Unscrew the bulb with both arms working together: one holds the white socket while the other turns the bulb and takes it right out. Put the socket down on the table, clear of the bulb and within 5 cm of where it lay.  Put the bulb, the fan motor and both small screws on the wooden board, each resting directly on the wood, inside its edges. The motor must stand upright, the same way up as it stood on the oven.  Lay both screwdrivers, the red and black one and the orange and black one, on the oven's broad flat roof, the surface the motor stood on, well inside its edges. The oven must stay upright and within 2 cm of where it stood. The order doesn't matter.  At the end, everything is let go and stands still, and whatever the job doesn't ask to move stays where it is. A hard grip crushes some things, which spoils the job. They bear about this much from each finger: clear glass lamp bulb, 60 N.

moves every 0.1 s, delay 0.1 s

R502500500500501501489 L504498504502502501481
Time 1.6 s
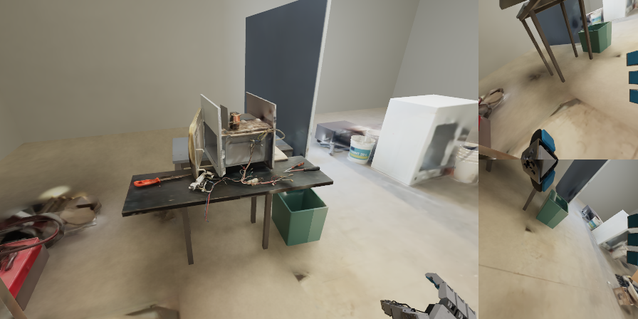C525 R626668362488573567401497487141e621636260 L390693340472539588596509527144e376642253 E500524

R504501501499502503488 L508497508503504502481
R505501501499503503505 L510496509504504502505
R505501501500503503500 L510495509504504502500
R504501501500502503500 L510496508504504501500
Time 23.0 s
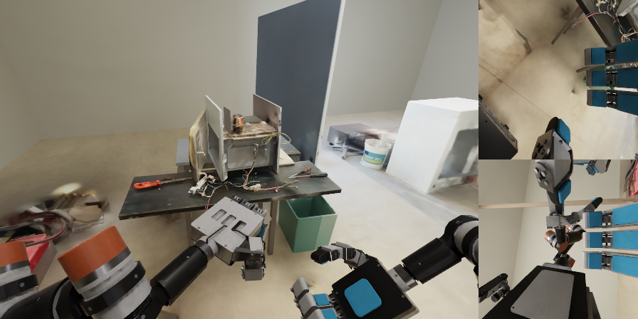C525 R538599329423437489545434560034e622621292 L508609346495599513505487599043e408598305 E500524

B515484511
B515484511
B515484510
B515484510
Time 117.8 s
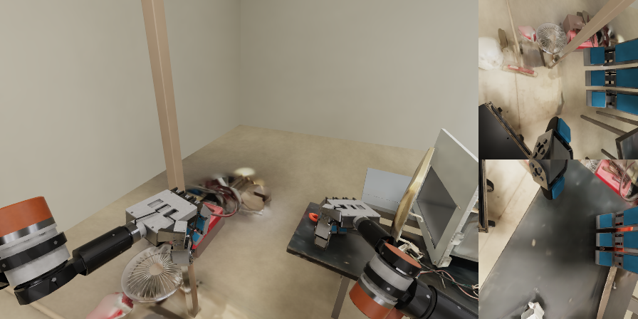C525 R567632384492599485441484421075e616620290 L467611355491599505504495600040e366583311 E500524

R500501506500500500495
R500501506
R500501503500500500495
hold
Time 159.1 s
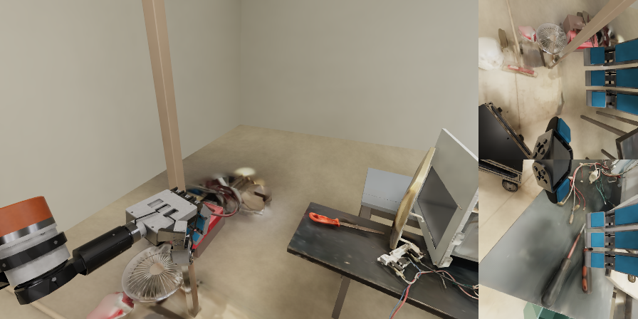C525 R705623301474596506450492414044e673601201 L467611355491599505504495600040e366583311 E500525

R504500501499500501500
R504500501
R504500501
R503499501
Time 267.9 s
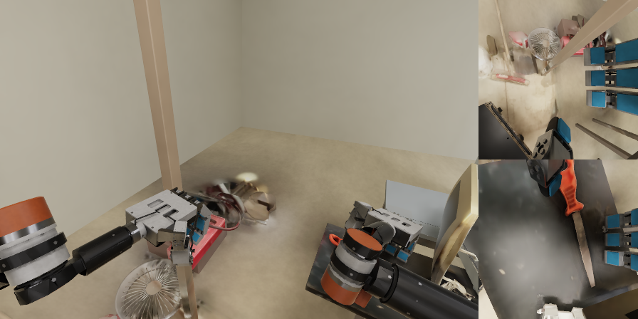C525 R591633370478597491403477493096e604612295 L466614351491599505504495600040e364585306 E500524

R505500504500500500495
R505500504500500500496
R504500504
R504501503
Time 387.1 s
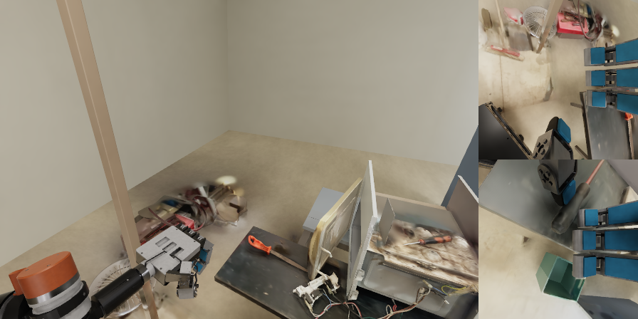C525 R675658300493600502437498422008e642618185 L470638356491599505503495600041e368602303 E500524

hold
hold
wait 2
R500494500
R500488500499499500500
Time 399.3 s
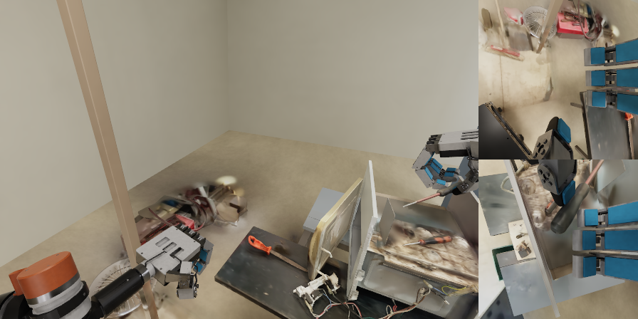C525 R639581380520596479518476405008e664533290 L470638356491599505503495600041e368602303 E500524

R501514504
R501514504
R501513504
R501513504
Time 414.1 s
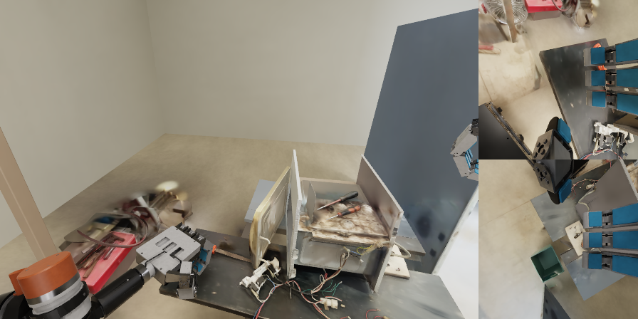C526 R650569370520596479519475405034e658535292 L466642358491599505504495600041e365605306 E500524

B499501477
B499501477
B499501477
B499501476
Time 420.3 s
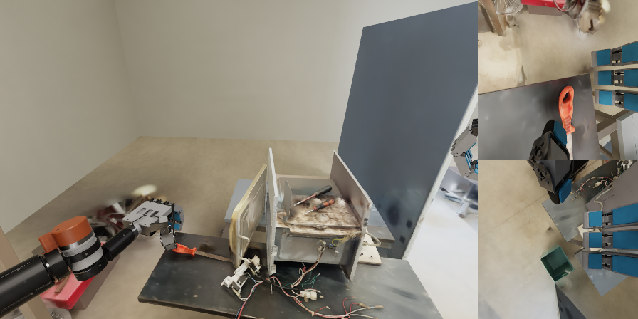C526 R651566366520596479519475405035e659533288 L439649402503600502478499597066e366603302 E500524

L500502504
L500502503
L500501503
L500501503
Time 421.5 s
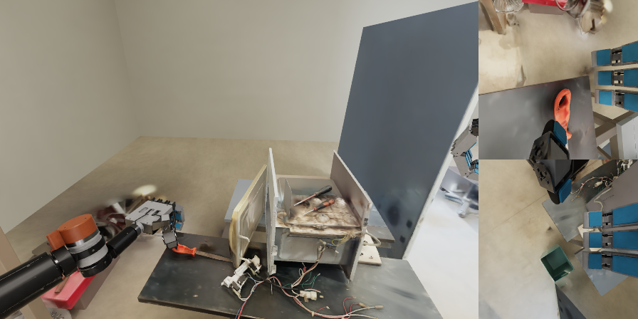C526 R651566366520596479519475405035e659533288 L439651406503600501476500597066e369603303 E500524

L500501502
L500501503
L500500503
L500500502
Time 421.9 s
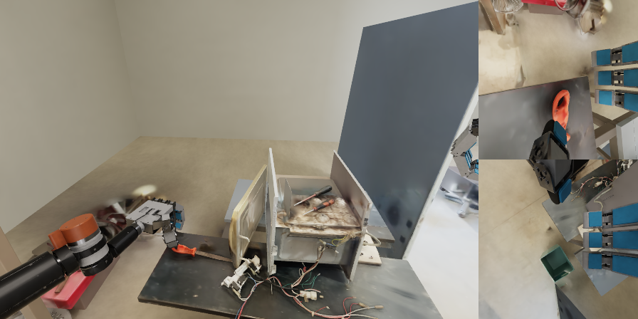C526 R651566366520596479519475405035e659533288 L439652407503600501476500597066e370603303 E500524

hold
hold
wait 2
L500506497
L499511495
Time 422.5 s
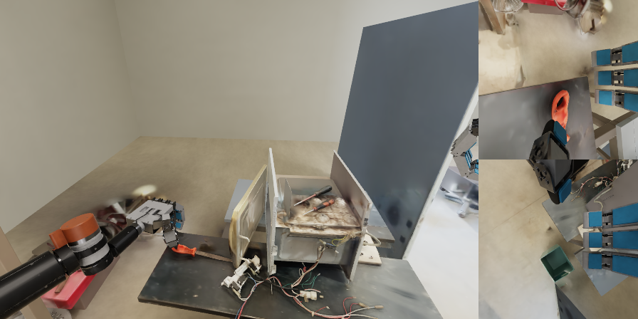C526 R651566366520596479519475405035e659533288 L439652407503600501476500597066e371604303 E500524

L499514494
L499513495
L499513495
L500508497
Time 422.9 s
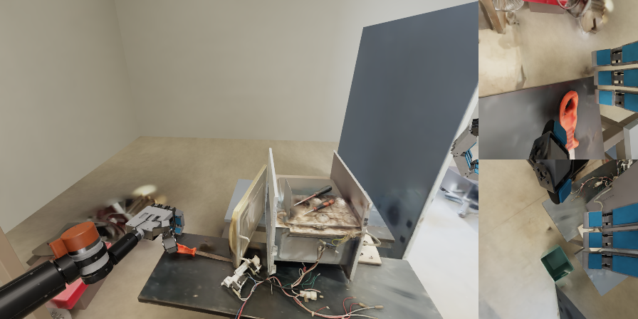C526 R651566366520596479519475405035e659533288 L438657405503600501476500597067e371608301 E500524

L500507498
L500509498
L500510498
L500506499
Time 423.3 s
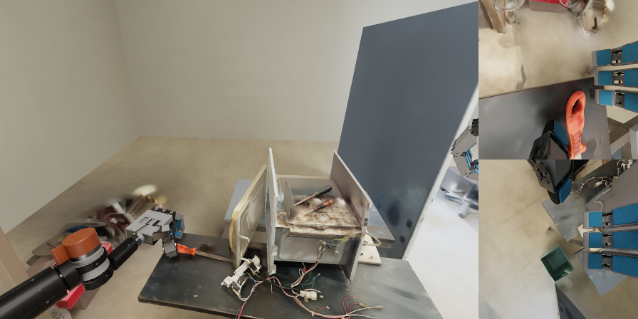C526 R651566366520596479519475405035e659533288 L438661404503600501476500597067e372611299 E500524

L500503496
L500502494
L499502493
L499502496
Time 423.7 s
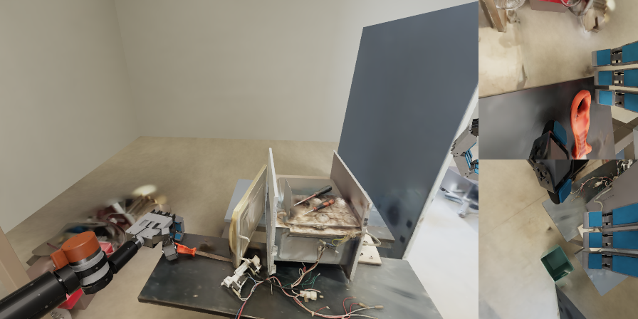C526 R651566366520596479519475405035e659533288 L439662402503600501476500597067e372613298 E500524

L499501496
L500500495
L499500495
L499500495
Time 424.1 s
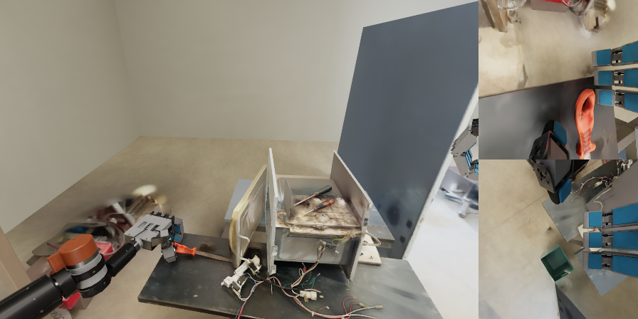C526 R651566366520596479519475405035e659533288 L438662400503600501476500597067e370613297 E500524

L499500497
L500501497
L500501497
L499500497
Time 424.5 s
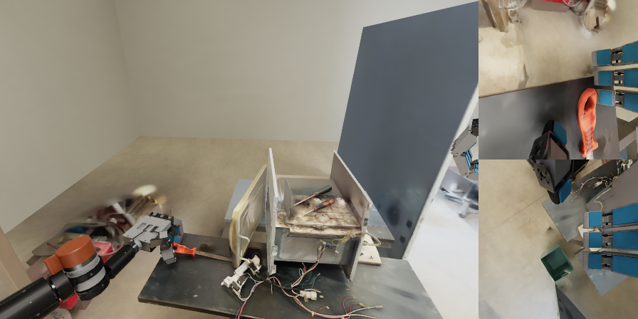C526 R651566366520596479519475405035e659533288 L438662399503600501476500597067e369614296 E500524

L499500497
L499500497
L499500497
L500500498
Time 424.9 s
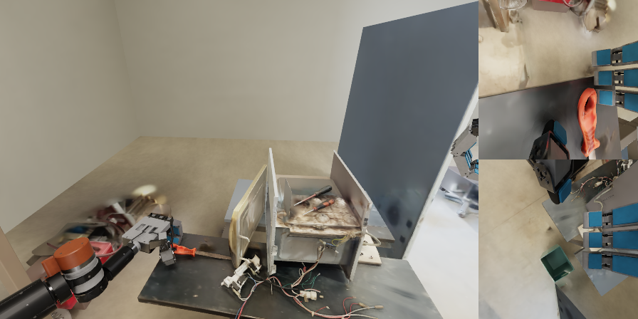C526 R651566366520596479519475405035e659533288 L438662398503600501476500597067e368614296 E500524

L500501498
L500501498
L499500498
L499500497
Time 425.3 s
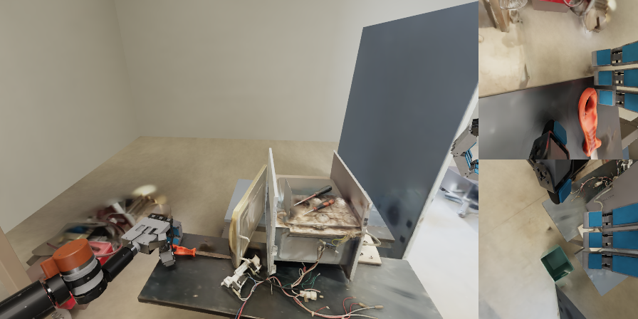C526 R651566366520596479519475405035e659533288 L438663397503600501476500597067e367614295 E500524

L499500497
L500500498
L500500498
L499500497
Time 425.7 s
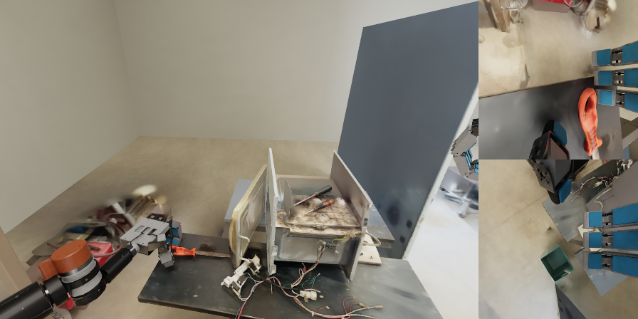C526 R651566366520596479519475405035e659533288 L438662396503600501476500597067e366614295 E500524

hold
hold
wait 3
L500500499
L500500497
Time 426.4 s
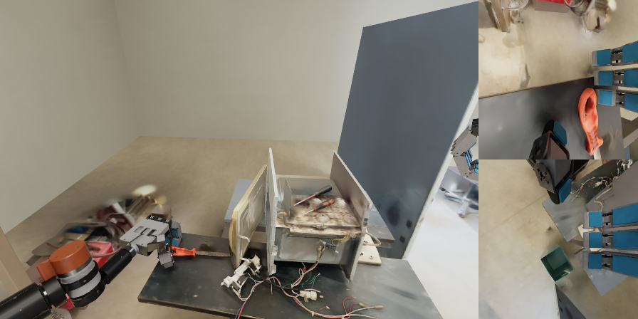C526 R651566366520596479519475405035e659533288 L437662395503600501476500597067e365615295 E500524

L500500498
hold
L500495503
L501490506
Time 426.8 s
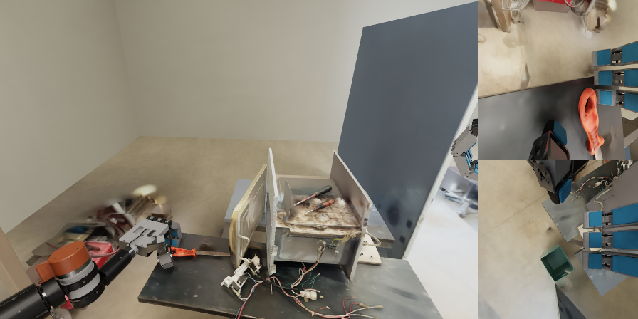C526 R651566366520596479519475405035e659533288 L437662395503600501476500597067e365614295 E500524

L501490506
L500489502
L500487500
L500485500
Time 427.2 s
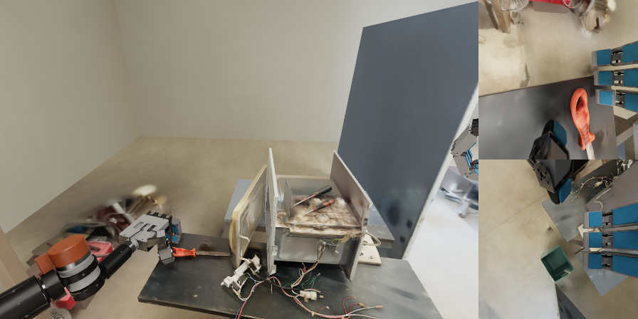C526 R651566366520596479519475405035e659533288 L438658396503600501476500597067e364611297 E500524

L500485500
L499485499
L499485499
L500490500
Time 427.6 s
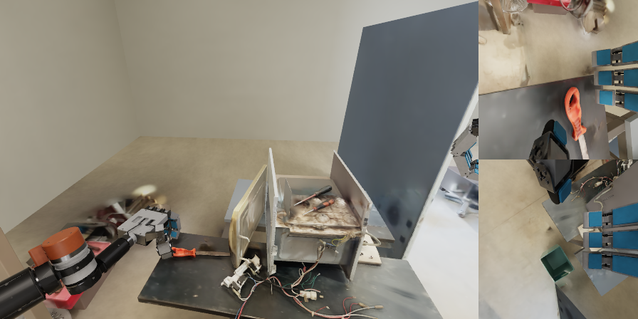C526 R651566366520596479519475405035e659533288 L437652396503600501476500597067e362607298 E500524

L500491498
L499489495
L498487494
L498487493
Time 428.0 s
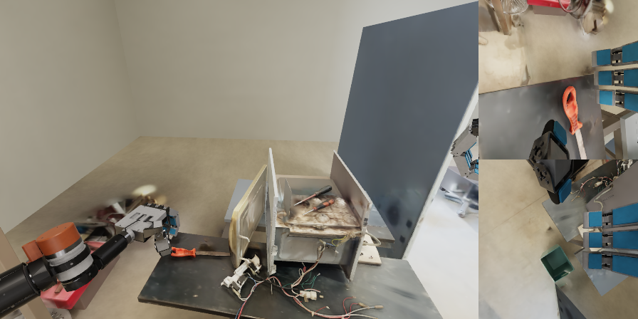C526 R651566366520596479519475405035e659533288 L437648394503600501476500597067e359604299 E500524

L499487493
L499487494
L499488495
L499489494
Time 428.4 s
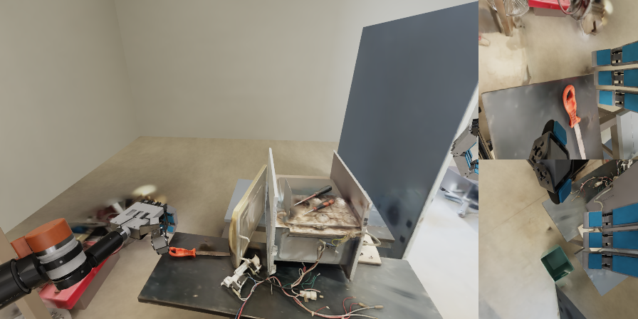C526 R651566366520596479519475405035e659533288 L437642391503600501476500597067e356601299 E500524

L499488493
L498488493
L498488493
L499487493
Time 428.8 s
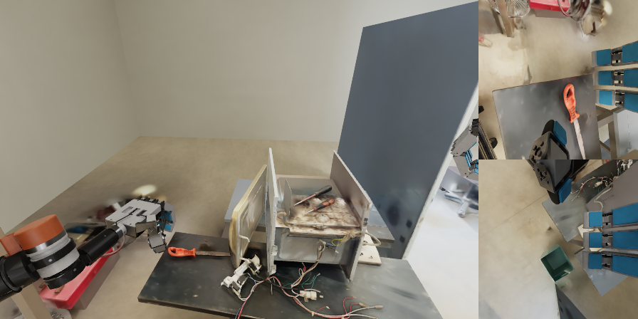C526 R651566366520596479519475405035e659533288 L436638388503600501476500597067e353598299 E500524

L499487493
L499489494e495498498
L499494497e498502498
hold
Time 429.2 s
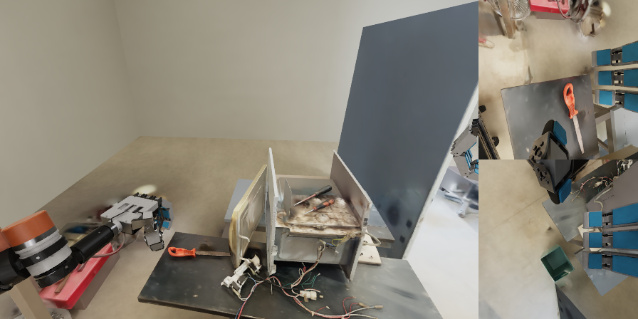C526 R651566366520596479519475405035e659533288 L435633386503600501476500597067e351596299 E500524

hold
hold
hold
hold
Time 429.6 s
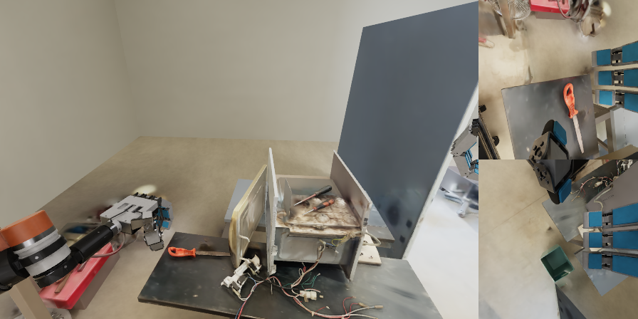C526 R651566366520596479519475405035e659533288 L435633386503600501476500597067e351596299 E500524

hold
hold
hold
hold
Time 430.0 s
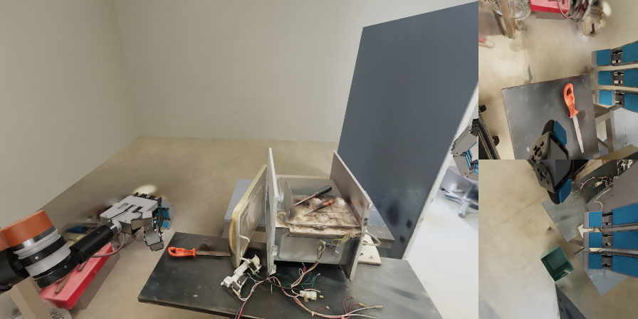C526 R651566366520596479519475405035e659533288 L435633386503600501476500597067e351596299 E500524

hold
hold
hold
hold
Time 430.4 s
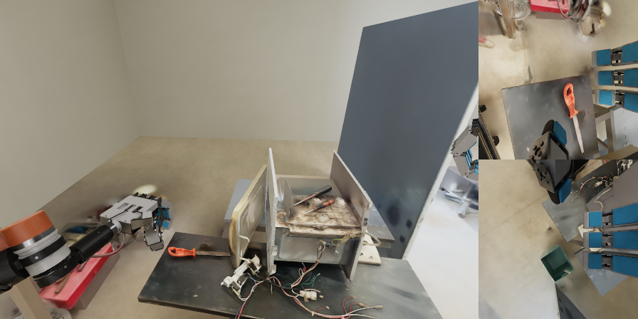C526 R651566366520596479519475405035e659533288 L435633386503600501476500597067e351596299 E500524

done
